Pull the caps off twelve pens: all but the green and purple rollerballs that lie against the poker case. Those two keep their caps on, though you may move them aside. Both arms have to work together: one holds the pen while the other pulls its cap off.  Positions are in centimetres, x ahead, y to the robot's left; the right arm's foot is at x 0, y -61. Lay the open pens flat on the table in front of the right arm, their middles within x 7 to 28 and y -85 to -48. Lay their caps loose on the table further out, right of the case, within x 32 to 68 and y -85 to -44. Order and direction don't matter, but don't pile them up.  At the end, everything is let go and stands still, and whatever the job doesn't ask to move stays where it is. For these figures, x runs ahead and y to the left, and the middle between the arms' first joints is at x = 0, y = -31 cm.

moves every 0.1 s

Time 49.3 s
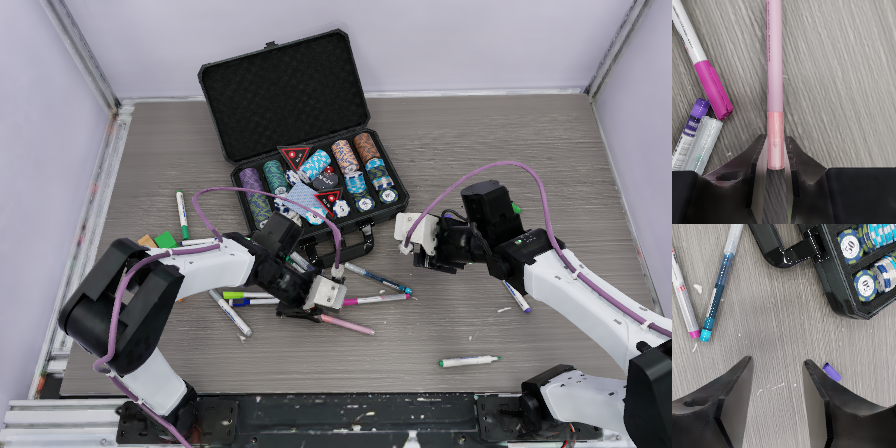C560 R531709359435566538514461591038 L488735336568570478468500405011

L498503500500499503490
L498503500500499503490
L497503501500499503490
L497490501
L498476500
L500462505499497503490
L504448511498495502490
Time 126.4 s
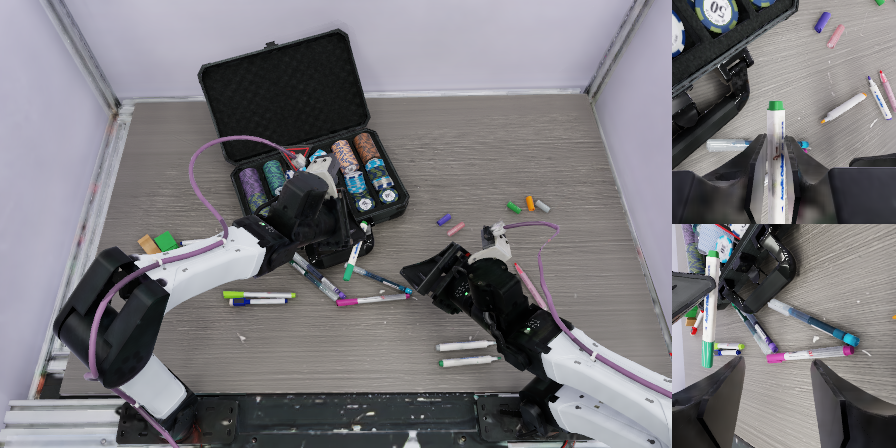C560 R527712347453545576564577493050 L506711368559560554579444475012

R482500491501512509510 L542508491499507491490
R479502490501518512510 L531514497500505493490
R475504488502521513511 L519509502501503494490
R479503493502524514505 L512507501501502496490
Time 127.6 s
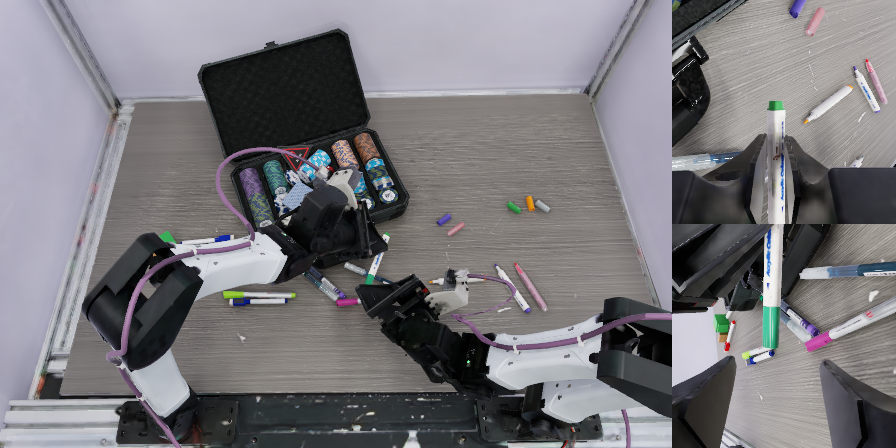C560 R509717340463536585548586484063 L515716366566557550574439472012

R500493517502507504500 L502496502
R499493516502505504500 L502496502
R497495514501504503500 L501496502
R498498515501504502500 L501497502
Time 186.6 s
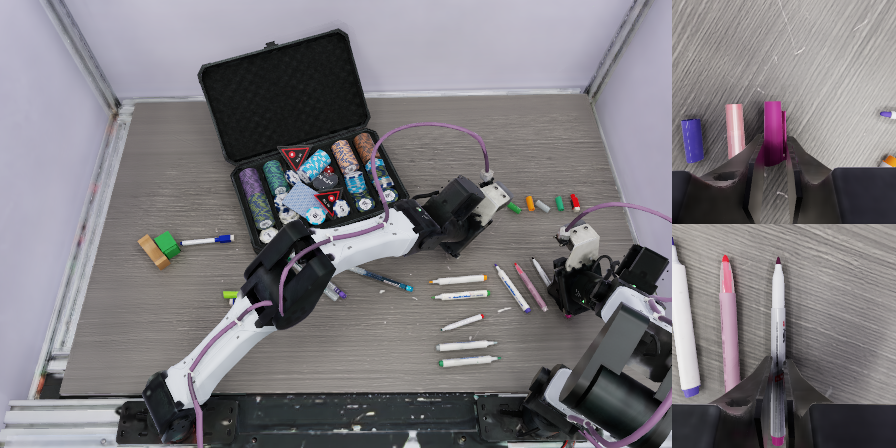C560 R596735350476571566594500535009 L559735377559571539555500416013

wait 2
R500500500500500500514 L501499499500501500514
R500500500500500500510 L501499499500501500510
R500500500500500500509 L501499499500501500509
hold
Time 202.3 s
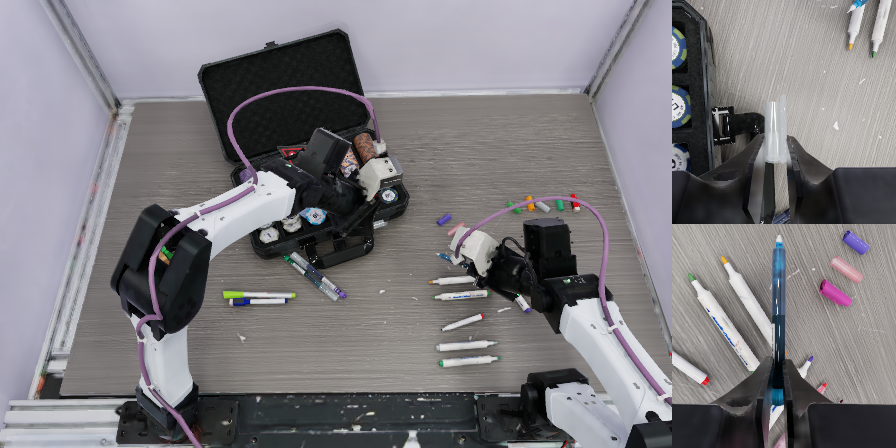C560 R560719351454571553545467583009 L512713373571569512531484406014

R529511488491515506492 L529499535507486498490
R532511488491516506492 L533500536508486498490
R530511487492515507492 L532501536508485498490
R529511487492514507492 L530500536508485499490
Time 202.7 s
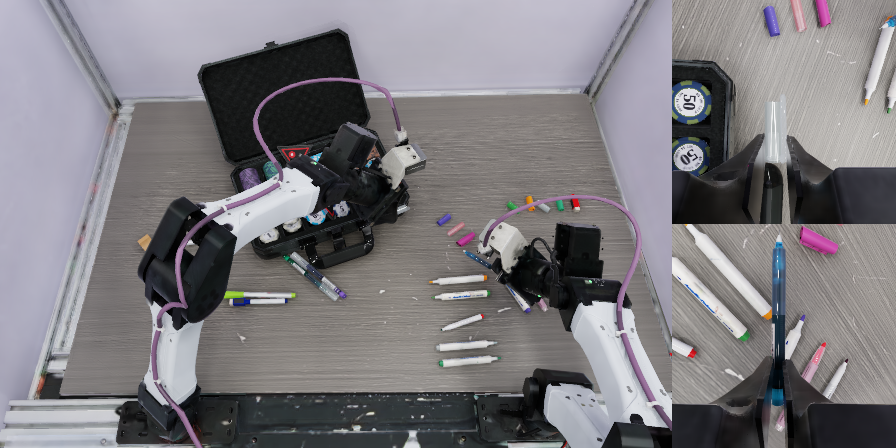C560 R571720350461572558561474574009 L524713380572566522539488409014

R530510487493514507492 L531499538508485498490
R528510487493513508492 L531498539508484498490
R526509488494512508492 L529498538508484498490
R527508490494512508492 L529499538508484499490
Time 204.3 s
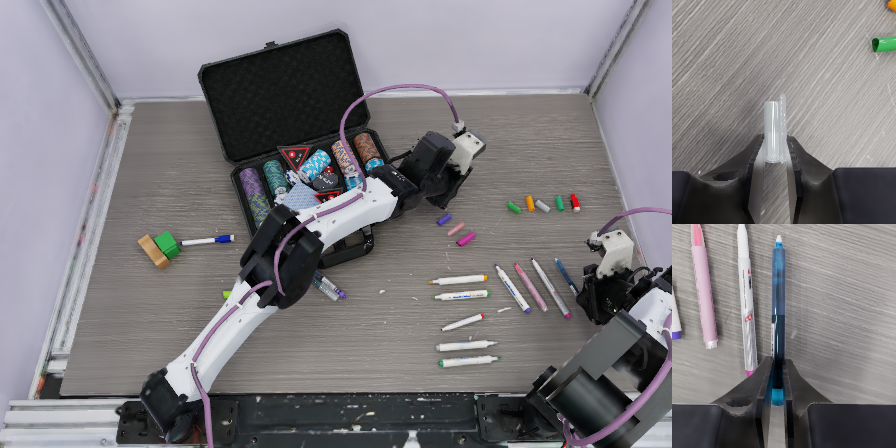C560 R606729343481573566596499529009 L555729404564558551563498423014

R505512501502502502492 L498510512504495499490
R501513500 L496512510504495500490
R499512500 L495513509503495501490
R498514499 L494514508503495501490
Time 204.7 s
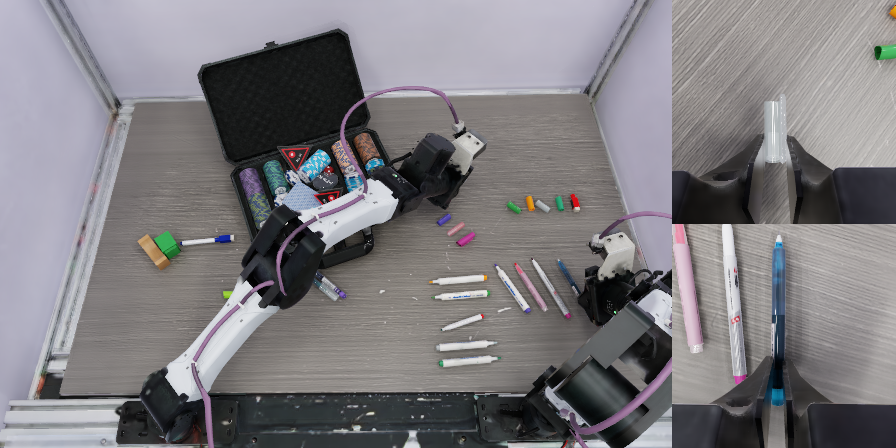C560 R607731343482572567596498528009 L556729405565556552564498423014

R498514498 L494518507502496501490
R498514498 L493521507502496502490
R498511498 L493520506501496502490
R498508498 L492518506501496502490
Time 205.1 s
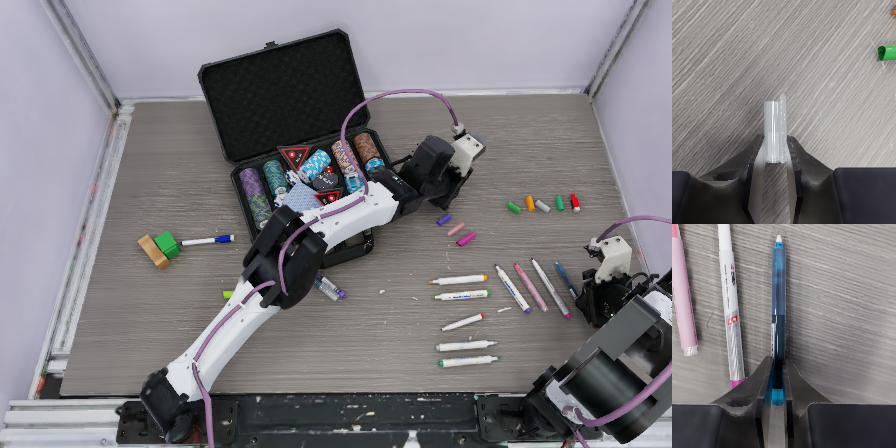C560 R607734343482572567596498528009 L556731405565555552564498423014

R498506498 L492515505501496502490
R498505498 L492513506502496502490
R497506497 L492512506501496502490
R496505497 L492512506501496502490
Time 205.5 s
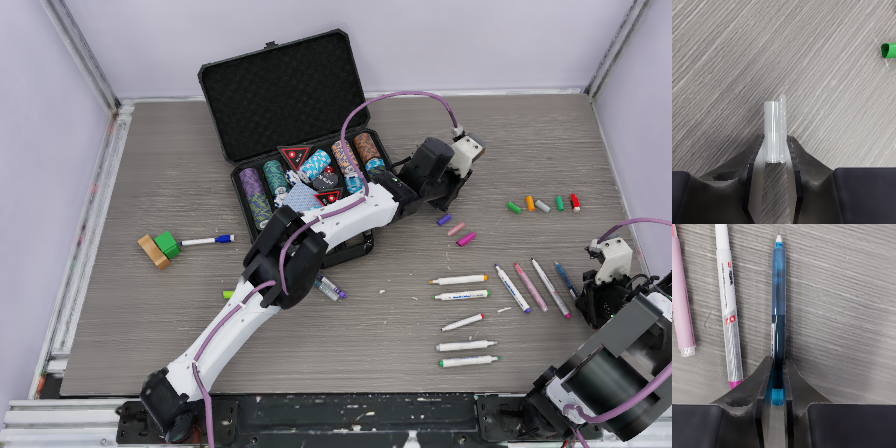C560 R608735343482572567596499528009 L556732405565555553564498423014

R497503499 L493510505501496502490
R498502499 L494508505501496502490
R499502499 L496505504
R499501498 L497501503
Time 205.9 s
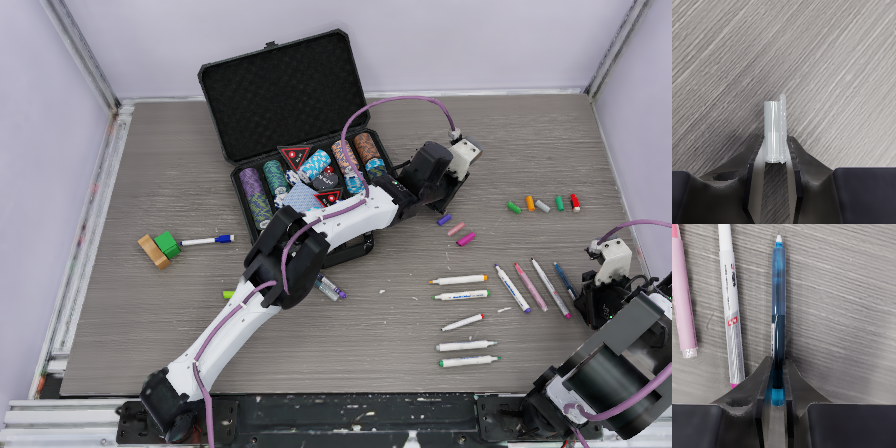C560 R607735343480571568596500528009 L554735406562556555566500425014

R499501498 L499499501
R499501498
R499501498
R499501498
R499501498
R499501498
R500501498
R500501498499501500514 L500499500500501500514
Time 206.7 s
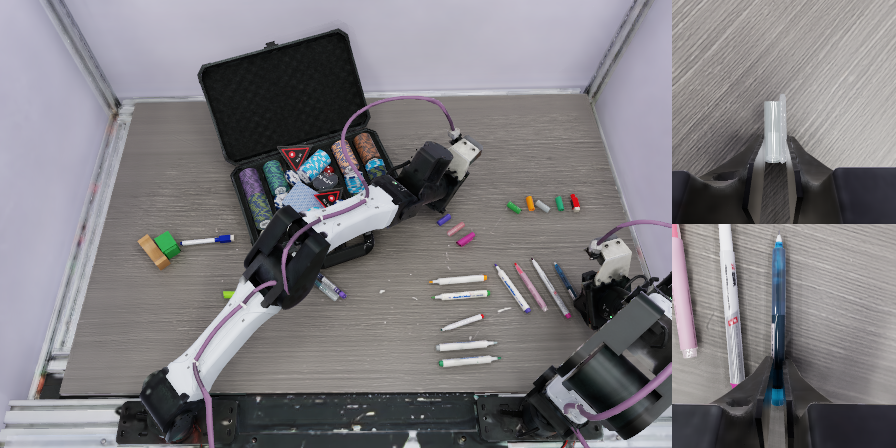C560 R607735343480571568596499528009 L554735406561556556567500426014

R500501498499501500510 L500499500500501500510
R500501498499501500509 L500499499500501500509
R502499501
R503499501
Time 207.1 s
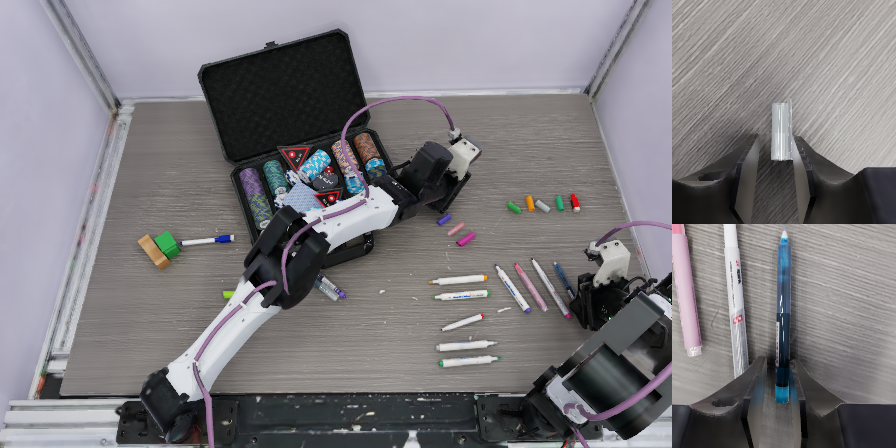C560 R606736343480571568596501528019 L554735407561556556567501426024

R503499501
R503483501 L498484498
R502466501 L497468497
R497444502501498498500 L493445495
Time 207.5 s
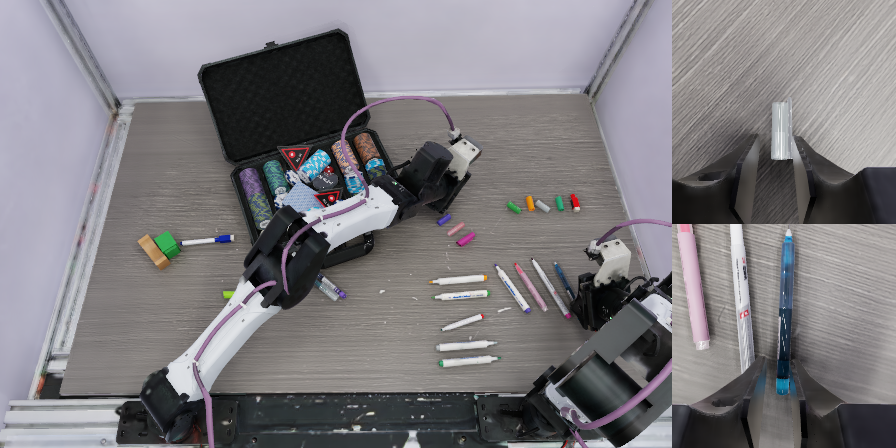C560 R606731342481572567596500528019 L554735406561557555567500426024

R493427505502496498500 L490422493
R490447503501496500500 L493424495
R470460500499489501500 L489412496503502497500
R453472499498484501500 L482412494503503497500
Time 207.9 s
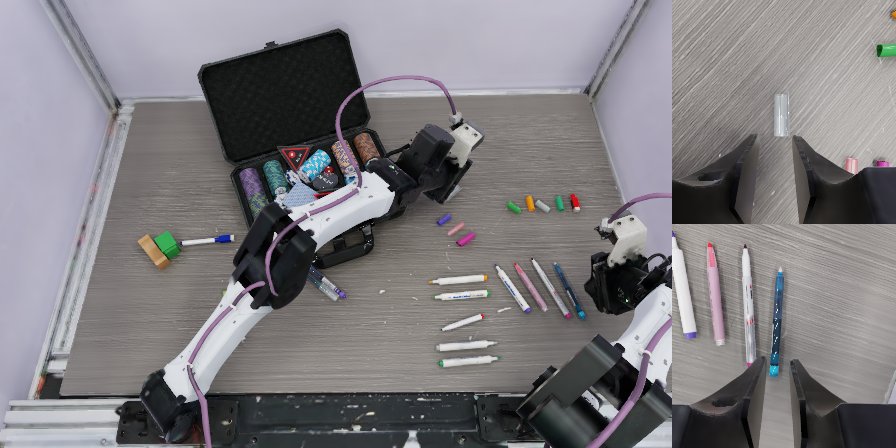C560 R603715343480571568594495533019 L551720404560559554567500426024

R446477501500479498500 L470425492501505499500
R451479505503479494500 L460435492500506500500
R466488504503486496500 L463454494500506501500
R474495504501490497500 L460473493499507503500
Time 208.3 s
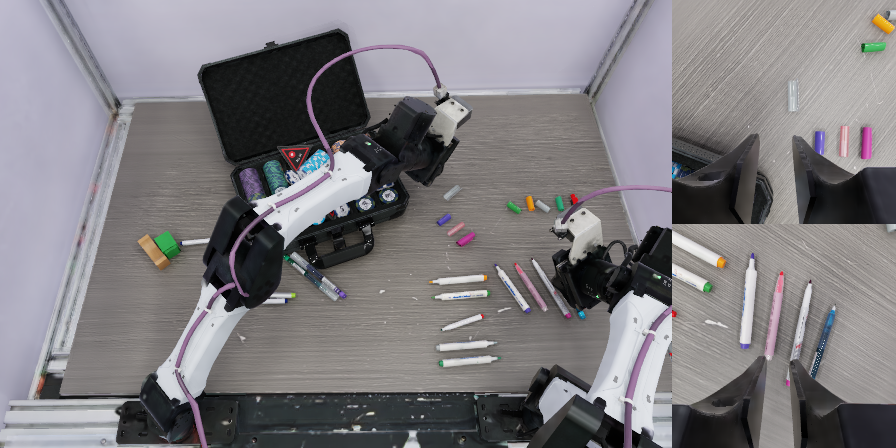C560 R589709344470570565584488553019 L541704402562558553565499424024

R479499503501493498500 L460487490499508504500
R481501503501493499500 L461494487498509504500
R482501504501493499504 L459488489500509502500
R484499506503493498500 L459480492502510500500
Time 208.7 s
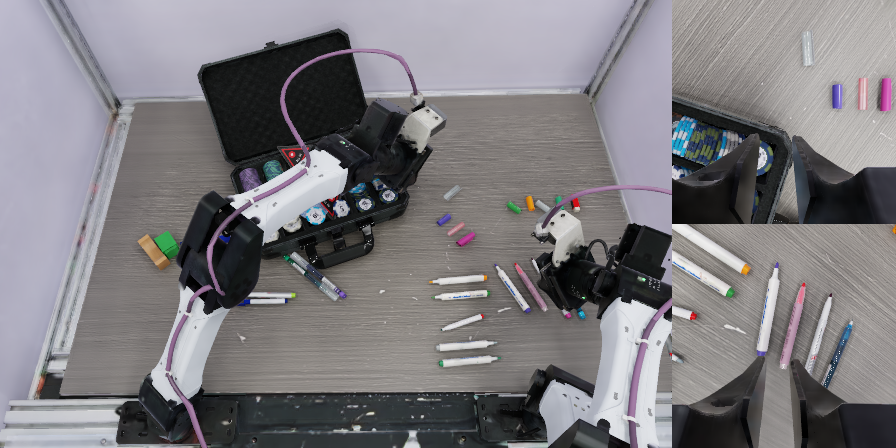C560 R582710344465571561579487560020 L528708398560565546561499421024

R482499507503493498500 L457478492502510500500
R487498507503495498500 L471475496504509498500
R487497508504495498500 L471478495504509499500
R487497508504495498500 L469484492503510500500
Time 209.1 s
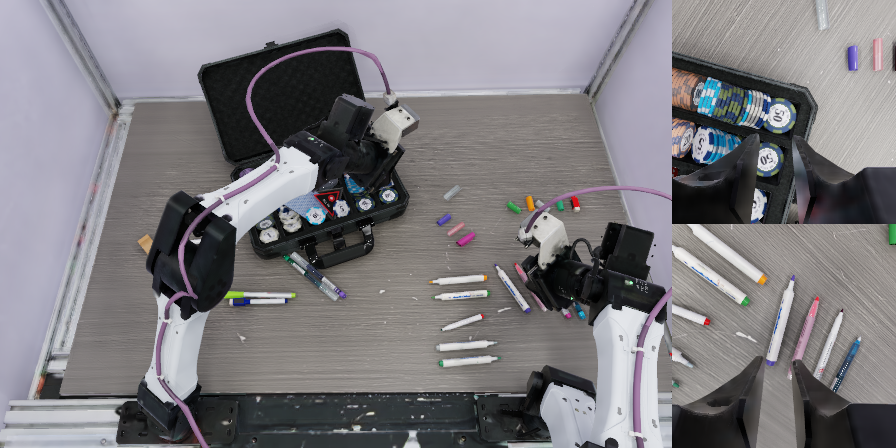C560 R577710344463571560574484565022 L517707397562567542557499418024

R482497508505493498500 L461488489502511501500
R487497508504495499500 L470485494502509500500
R487497509505495499506 L468484493502509500500
R487497510505495498506 L468486490501510501500
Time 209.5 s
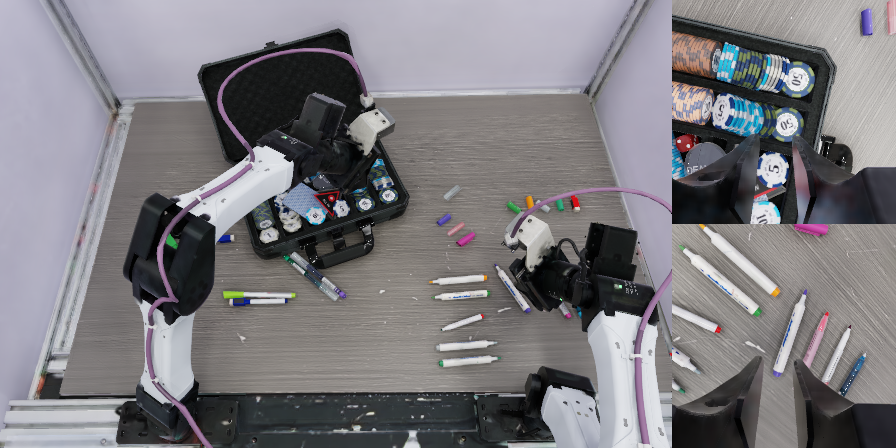C560 R572710344459571558569482570025 L506706396563568539553500415024

R482497510505493498505 L460491484500511502500
R487496509505495499500 L468490488500509501500
R487496510505496499500 L467490488500510501500
R486496510505495499500 L467491487500511501500
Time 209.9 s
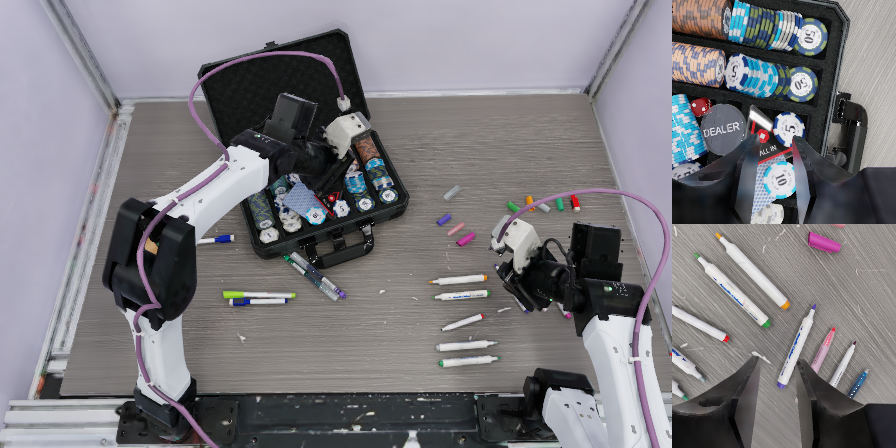C560 R568710344457571556564480575028 L495707394563570535549501413024

R481495510506493498500 L460494483499512502500
R486495510505495499500 L468493486499509501500
R487496510505496499506 L468492485500510501500
R485496511506496499506 L468492483499511501500
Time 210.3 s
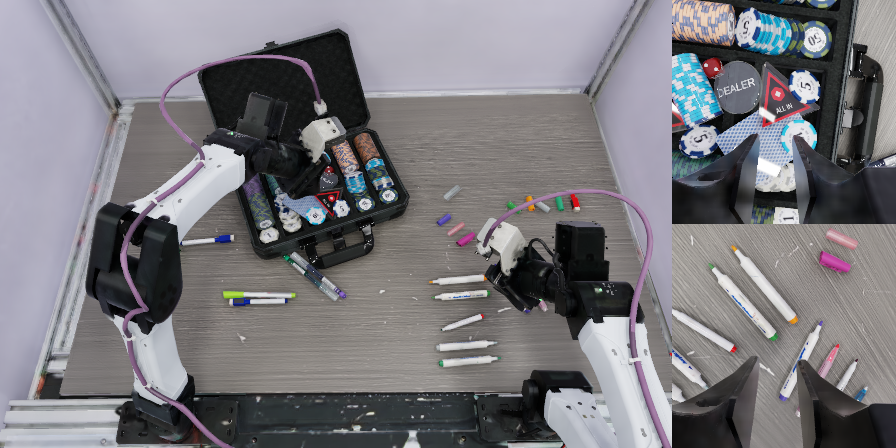C560 R563710344454570554558477578031 L484707392562572531544501410024

R480496510506493499505 L460495480498512502500
R485496510505495500500 L468493485499509501500
R486495511506496500500 L468494483499510501500
R484495511506495500500 L469495480498511501500
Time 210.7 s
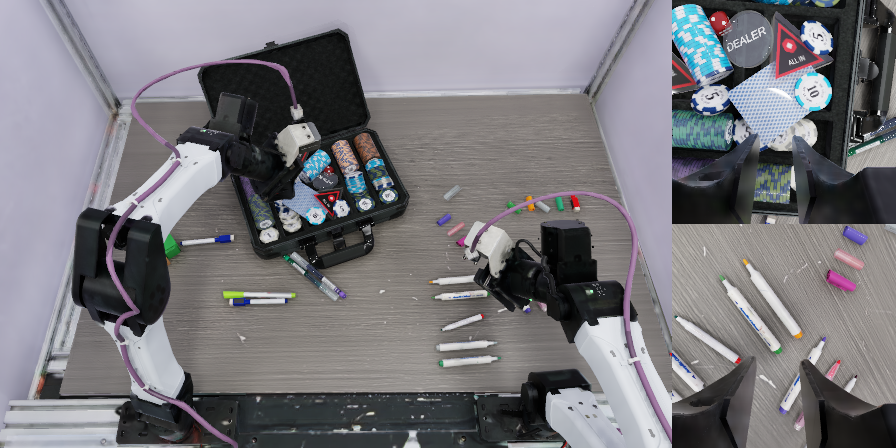C560 R559710344451570553552474582034 L472708391561574528540502408024

R479496511506493500500 L462496479498512502500
R484496510505495500500 L469495482498510501500
R484496511505496500506 L469495481498510501500
R483496511505495500506 L470495479497512500500
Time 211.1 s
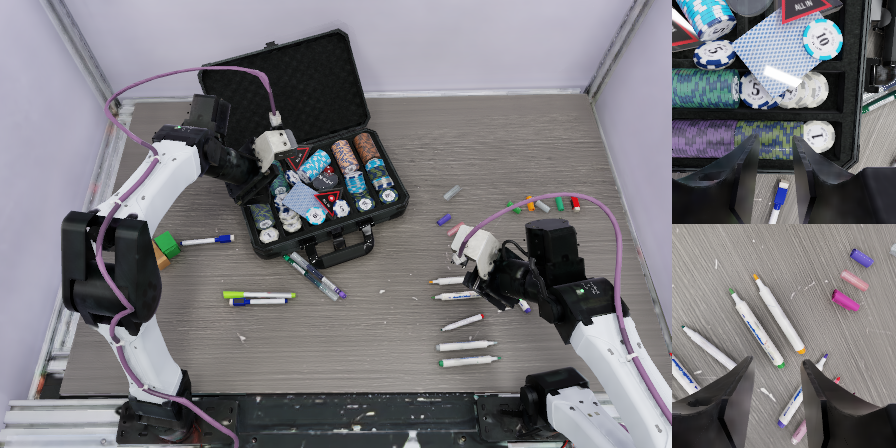C560 R555710345449569551546472584035 L462709389559577525536503407024

R478496511506493500500 L463495478497512500500
R483496510505495501500 L471493482498509499500
R484495511506496501500 L471492483499510500500
R483494511506496501500 L473491483499511500500
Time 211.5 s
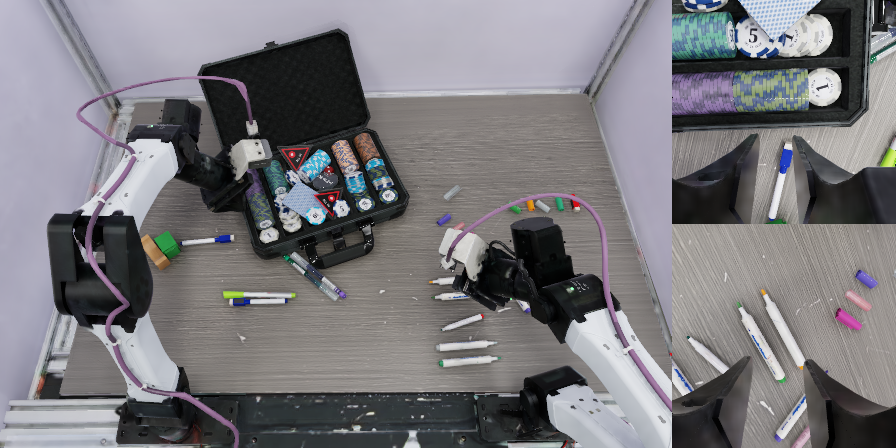C560 R550710345446569549539470587039 L449711385558580519529502404024

R480494510506494501500 L466491482499512500500
R483495510505495501500 L473489486499509499500
R485494511505496502500 L472491487499509499500
R484493511506496502500 L472494485498511499500
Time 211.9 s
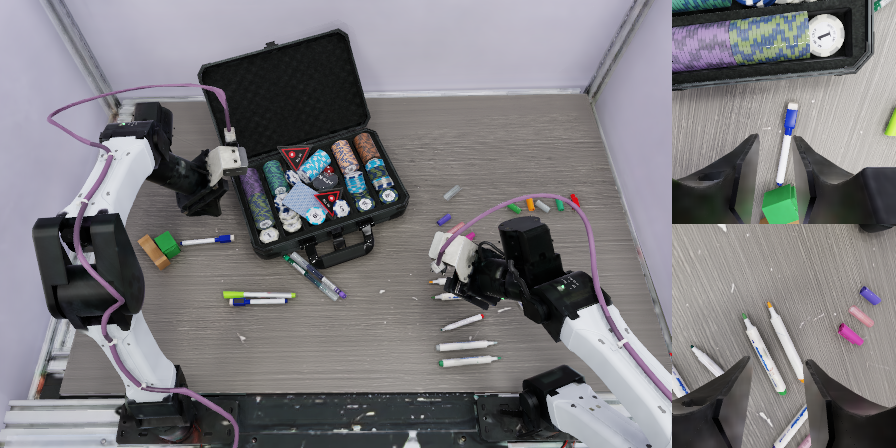C560 R546711345445569546535469588039 L439710383556581517525503403024

R481492511507494502500 L465497484497511499500
R484492510507495502500 L473498487496508498500
R484492510506495502500 L474505485496509499500
R484492510507495501500 L479508484496510499500
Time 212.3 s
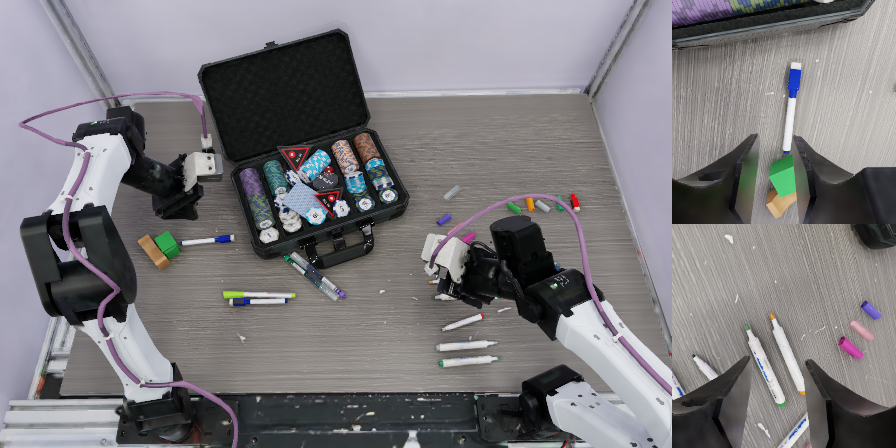C560 R543711346442569544530468590039 L428711381555582513518504402024

R483492510506495501500 L477510486497509500500
R484491510507495501500 L482515488496506499500
R486490511507496502500 L491516490497505499500
R487489512507496502500 L500517491496504498500
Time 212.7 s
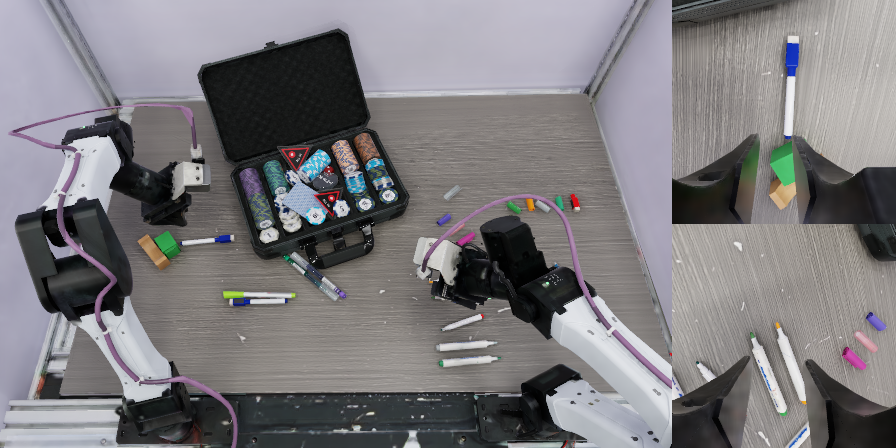C560 R540712345441569542527468591039 L422715380555583511514504401024

R487489511507497502500 L503518491496503498500
R488488511507497502500 L502516493497502498500
R488488511507497502500 L501514494497502498500
R489488511507497502500 L501512495497502499500
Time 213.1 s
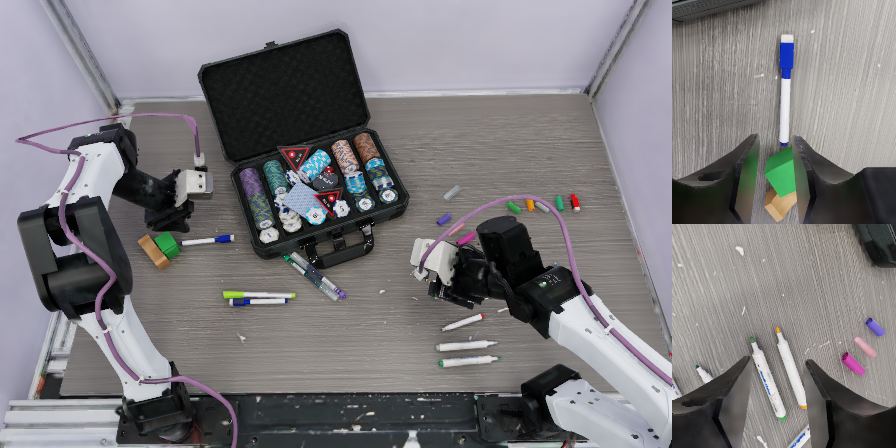C560 R539712346441569542525467591039 L423719379555583510513504401024

R488488511507497502500 L501512495497502499500
R488488511507497502500 L502513494497501498500
R488488511507497503500 L502512493496501498500
R490488511507497503500 L502509493496501498500
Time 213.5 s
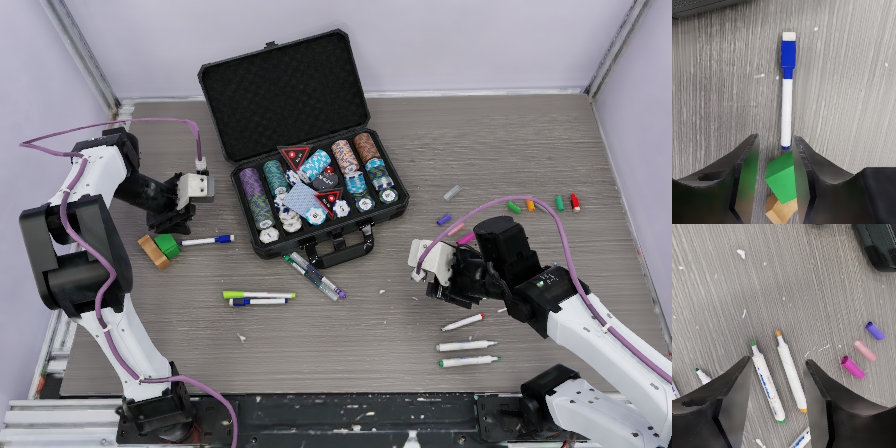C560 R538712346441569541524466591039 L422722380555583510512504401024

R490488511507497503500 L502506493496501498500
R491488510506497502500 L502504493496501498500
R491488509506498502500 L502503492496501498500
R492489508505498502500 L502503492496501498500
